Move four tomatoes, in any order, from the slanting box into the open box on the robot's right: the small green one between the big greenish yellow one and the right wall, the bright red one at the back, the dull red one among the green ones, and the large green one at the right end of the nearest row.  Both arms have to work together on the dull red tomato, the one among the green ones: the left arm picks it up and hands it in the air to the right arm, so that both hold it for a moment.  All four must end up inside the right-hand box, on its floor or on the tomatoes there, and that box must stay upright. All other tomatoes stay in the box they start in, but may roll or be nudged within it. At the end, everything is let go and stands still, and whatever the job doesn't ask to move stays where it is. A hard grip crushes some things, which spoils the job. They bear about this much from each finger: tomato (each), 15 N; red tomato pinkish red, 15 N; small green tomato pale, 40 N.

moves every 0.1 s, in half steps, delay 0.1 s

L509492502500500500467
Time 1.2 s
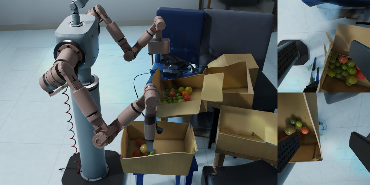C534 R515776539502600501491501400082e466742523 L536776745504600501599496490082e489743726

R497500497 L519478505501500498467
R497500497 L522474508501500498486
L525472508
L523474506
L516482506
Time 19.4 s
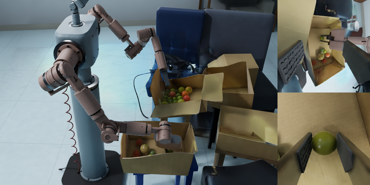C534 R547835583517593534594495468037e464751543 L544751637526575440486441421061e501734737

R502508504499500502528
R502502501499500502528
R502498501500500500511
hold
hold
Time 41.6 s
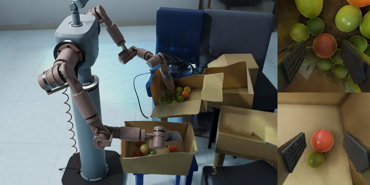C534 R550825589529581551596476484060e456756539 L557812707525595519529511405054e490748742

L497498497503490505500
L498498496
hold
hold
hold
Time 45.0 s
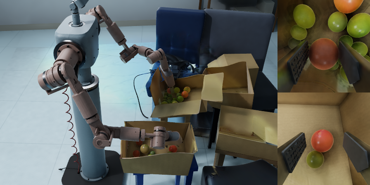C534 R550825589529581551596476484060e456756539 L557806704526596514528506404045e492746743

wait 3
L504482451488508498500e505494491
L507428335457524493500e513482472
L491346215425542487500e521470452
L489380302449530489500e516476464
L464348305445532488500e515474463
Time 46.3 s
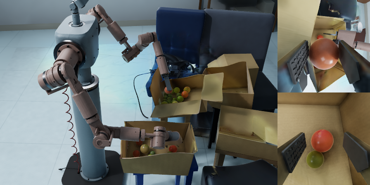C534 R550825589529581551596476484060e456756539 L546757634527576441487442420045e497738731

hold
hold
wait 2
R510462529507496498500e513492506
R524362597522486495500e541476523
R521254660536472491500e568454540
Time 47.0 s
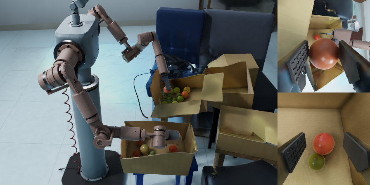C534 R550820594527579555596477485060e458755540 L545756633527575439486441421045e497738731

R514322612525480492500e548466529
R489312605523474491500e549462532
R456280614525466489500e554452539
R457310597520470488500e545458534
R479420538507486495500e521478515
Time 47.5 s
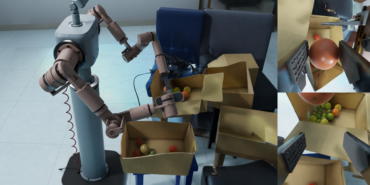C534 R547765625517560578596471502060e471745548 L545756633527575439486441421045e497738731

R496484507
hold
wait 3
R496502507
R494506513
R494506516
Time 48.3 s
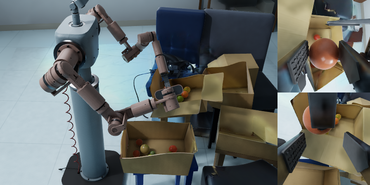C534 R546760628514559579595470505060e474743550 L545756633527575439486441421045e497738731

R496506515
R495504512
R495500509
R497496510
R497494510501500498500
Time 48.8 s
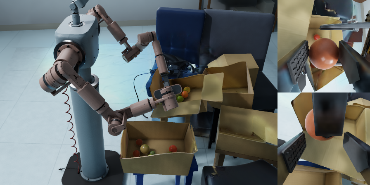C534 R545760631514559579595470505060e473744552 L545756633527575439486441421045e497738731

R495494509
R496496507
R496496507
R498498506
R497490510
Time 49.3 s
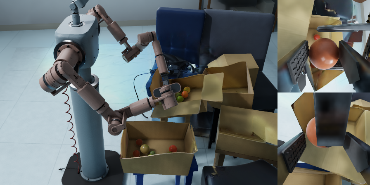C534 R544759633514559580595470505060e473744553 L545756633527575439486441421045e497738731

R493482515
R495484512
R498494506498500499484
R500498500498500499484
R500500500500500500492
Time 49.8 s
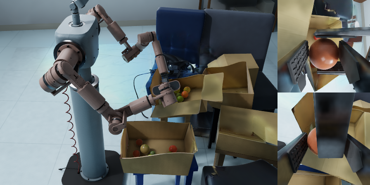C534 R543757635515559580595470505050e473744554 L545756633527575439486441421045e497738731

hold
hold
hold
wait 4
L500500500502500501516
L499500502500500500516
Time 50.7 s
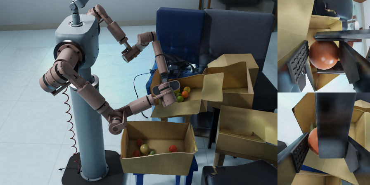C534 R543757635515559579595470505047e473744554 L545756633527575439486441421050e497738731

L498490509500500500507
L493482515e521478528
L495488512e521478531
L499488514
L494482516
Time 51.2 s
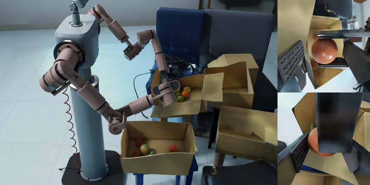C534 R543757635515559579595470505047e473744554 L544753635527575439486441421061e500735735

L495486512
L499494504
Le506492508
Le505492509
hold
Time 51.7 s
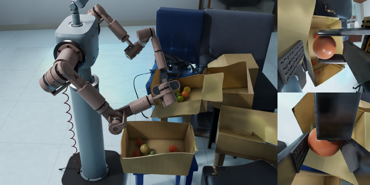C534 R543757635515559579595470505047e473744554 L544751637527575440486441421061e501734736

hold
hold
R507522488494504501500e497504495
R528584453481514505500e491508482
R546660403462522508500e485514467
R548718348444528508500e478516454
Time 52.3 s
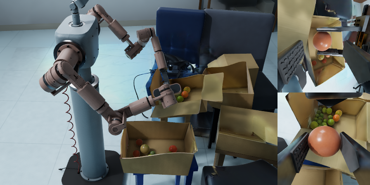C534 R547768629519566572596471502047e472745552 L544751637527575440486441420061e501734737

R535738301434528508500e473518444
R514728268430524507500e472516443
R496694266434518505500e474514447
R485640301445510504500e476510457
R485580371466506503500e486506473
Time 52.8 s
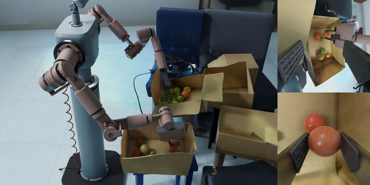C534 R553822577525595520597475496047e466749540 L544751637527575440486441420061e501734737

R492530447486502501500e492502488
R499506489
hold
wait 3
R501508506
R502514510
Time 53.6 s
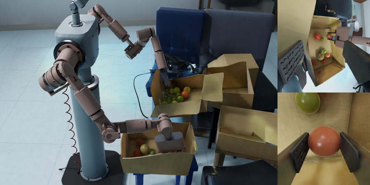C534 R551830566524597509597476497047e464749537 L543751637527575440486441420061e501734737

R503516513
R503516513
R503516513
R503516513
R502508507501500498519
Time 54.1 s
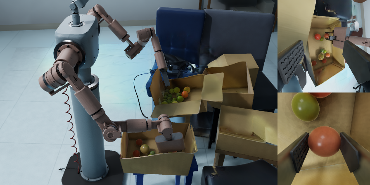C534 R552834569524597510597476497047e465749540 L543751637527575440486441420061e501734737

R500502503501500498519
R498502499500500500507
hold
hold
hold
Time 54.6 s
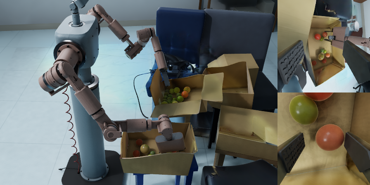C534 R552834570525596510597475497065e465750540 L543751637527575440486441420061e501734737

R497488497
R494476498
R493472496
R495484496
R495484496
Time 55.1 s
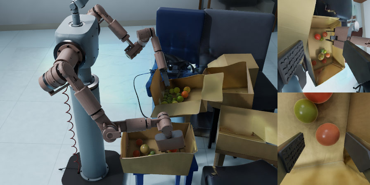C534 R552830569525596510597475498065e464750539 L543751637527575440486441420061e501734737

R493476496
R493472496
R495482496
R498494499
hold
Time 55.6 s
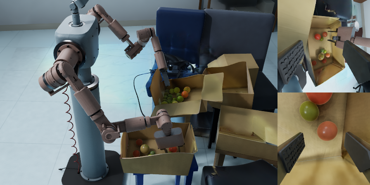C534 R550825568525596510597475498065e464750536 L543751637527575440486441420061e501734737

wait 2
L505516507504500501500e500500500
L514558527516496506500e498500499
L521610556534494512500e500500497
L523650586547494518500e499500494
L517662612552492522500e499502494
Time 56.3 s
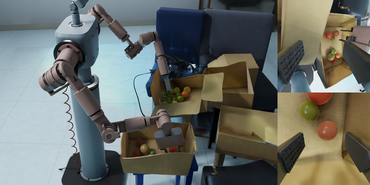C534 R550825568525596510597475498065e464750536 L547767645523585454491454411061e501733736

L503662635556492523500e498502493
L491644643555492524500e498502493
L482616635548494524500e501500493
L479582610538496521500e499500494
L486546571524496512500e499498494
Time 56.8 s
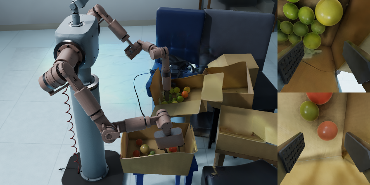C534 R550825568525596510597475498065e464750536 L546802678505600498501498400061e501733735

L494516526509498505500e500500497
L499504504
hold
hold
hold
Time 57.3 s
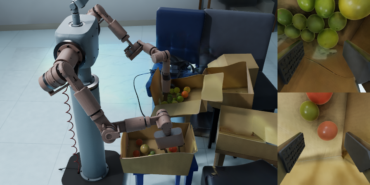C534 R550825568525596510597475498065e464750536 L544806685501600506502505400061e501734735

L498512496494506501500
L498522490487510503500
L498518496490504502500
L498518496490504502500
L499524492487510503500
L498518496492506501500e488518508
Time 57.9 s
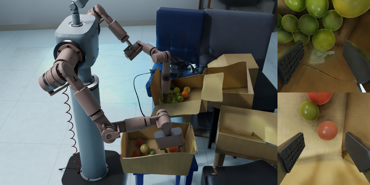C534 R550825568525596510597475498065e464750536 L545810683500600497495497400061e500736738

L500516500e488516498
L500522500
L500524497
L498522499
L498520499
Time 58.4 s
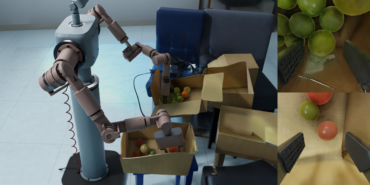C534 R550825568525596510597475498065e464750536 L544816682500600494494494400061e498739738

L498518499
L500518497
L500518497
L500518500
L500516500
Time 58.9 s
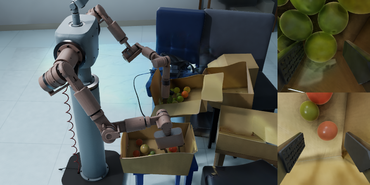C534 R550825568525596510597475498065e464750536 L544820682499600494494494400061e497740738

L500510500500500500487
L498504499500500500487
L500500500500500500494
hold
hold
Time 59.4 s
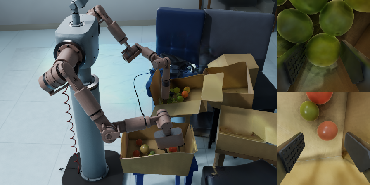C534 R550825568525596510597475498065e464750536 L544822682499600494494494400050e497741737

hold
L500498500
L500496500
L499486502
L500474503
L502474501
L499476502
L500472503
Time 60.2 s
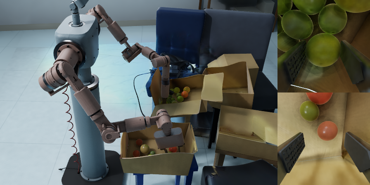C534 R550825568525596510597475498065e464750536 L543818682499600494493494400050e497740738

L500474503
L502474501493500496500
L503472500485500493500
L502478504485500493500
L499490504493500496500
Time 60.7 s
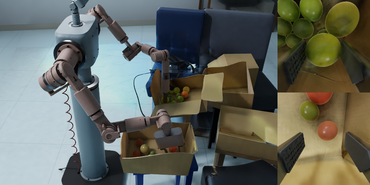C534 R550825568525596510597475498065e464750536 L545810682503599488493488401050e497740743

hold
hold
hold
L507474467492498494500e500498490
L520404382471498481500e504492470
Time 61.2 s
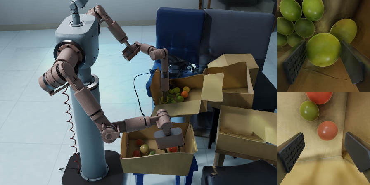C534 R550825568525596510597475498065e464750536 L545809681505599485493485401050e496741744

L523318299447500470500e507484444
L508256271434500467500e508480431
L497344365458502481500e504486457
L486360400465504486500e502488463
L485372418468500489500e500490469
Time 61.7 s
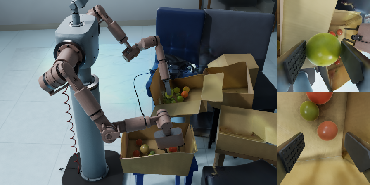C534 R550825568525596510597475498065e464750536 L547769641523582448488450414050e498739734

L488422449481502492500e501494480
L498484490
hold
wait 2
R502490520507500501500e505498504
R508454572524496502500e514492514
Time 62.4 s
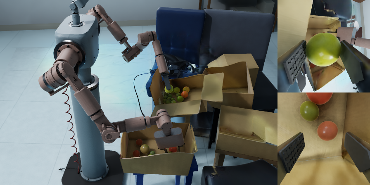C534 R550825569525596510597475497065e464749537 L545755632526574439485440421050e498737731

R513404635543490502500e524486528
R515352680558486499500e531482538
R507312693566480495500e533478542
R497284684569474492500e534476544
R483288649562472491500e531474541
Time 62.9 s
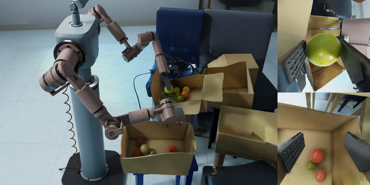C534 R551792608520581555597476499065e470746544 L545755632526575439485440421050e498737731

R479316607550476489500e526478534
R485382563532484493500e516486521
R494452523513494497500e508492509
R499488504
hold
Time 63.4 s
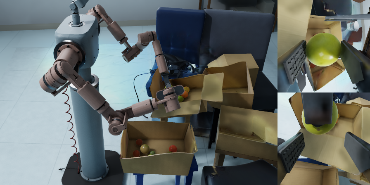C534 R548760627515559579595469505065e474742550 L545755632526575439485440421050e498737731

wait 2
R498502509
R494504516
R493504518
R494504516
R495502512
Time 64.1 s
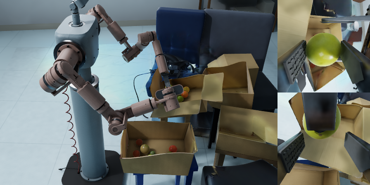C534 R547760629515559579595470505065e474743551 L545755632526575439485440421050e498737731

R494494516
R493486521
R493490515
R494486513
R493482515
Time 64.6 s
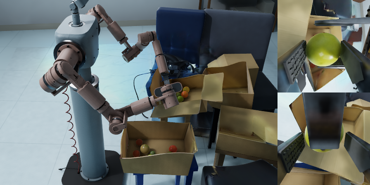C534 R545758633515559580595470504065e474743553 L545755632526575439485440421050e498737731

R494486513
R498494506500498500484
R500498500500500500484
R500498500500500500492
hold
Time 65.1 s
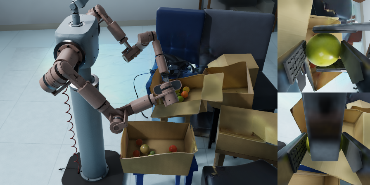C534 R544756635515559580595470505051e474742554 L545755632526575439485440421050e498737731

hold
hold
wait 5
L500500500500500500509
L499498502500500500509
L496490507
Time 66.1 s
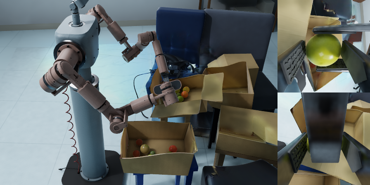C534 R544756635514559580595470505051e474742554 L545755632526575439485441421057e498737731

L493482515e520480529
L495486512e521478531
L499486514
L494482516
L495486512
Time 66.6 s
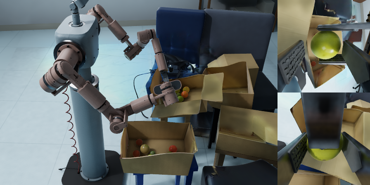C534 R544756635515559579595470505051e474742554 L544752636526575439486441421058e500735735

L499494504
Le506492508
Le506492508
hold
hold
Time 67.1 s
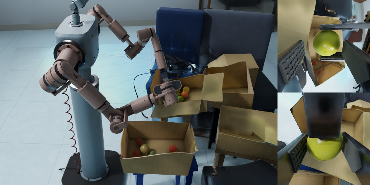C534 R544756635515559579595470505051e473743554 L544751637526575439486441421058e501734737

hold
R506534484497506500500e486516491
R511618442491518505500e453550472
R501718389481532510500e409584451
R466788343472538516500e368600433
R463686397480522512500e413560457
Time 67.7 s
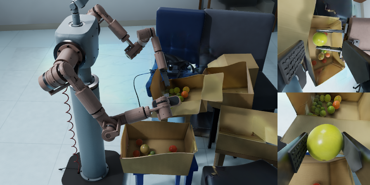C534 R546786620524567571596473492051e463753548 L544751637526575439486441421058e501734737

R442670398478518511500e412546462
R427690375474518507500e392548455
R423660392477514509500e410536462
R460568451491506505500e458514481
R490514490
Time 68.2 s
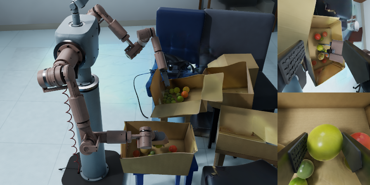C534 R530829594527581552596479483051e439765538 L544751637526575439486441421058e501734737

hold
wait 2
R503506500
R504512501
R506514499
R506514499
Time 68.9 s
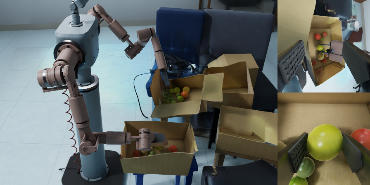C534 R530832593527581552596479483051e439766538 L544751637526575439486441421058e501734737

R507514501
R506514502
R503508503500500500511
R502502501500500500511
hold
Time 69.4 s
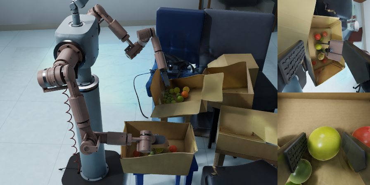C534 R532834593527581552596479483058e440765539 L544751637526575439486441421058e501734737

hold
hold
hold
R495492493
R492480488
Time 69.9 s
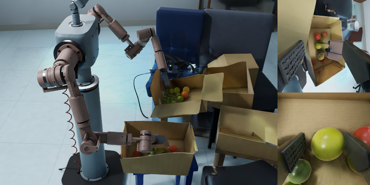C534 R532834593527581552596479483060e440765539 L544751637526575439486441421058e501734737

R495484488
R495484488
R492478491
R494484492
R494484498
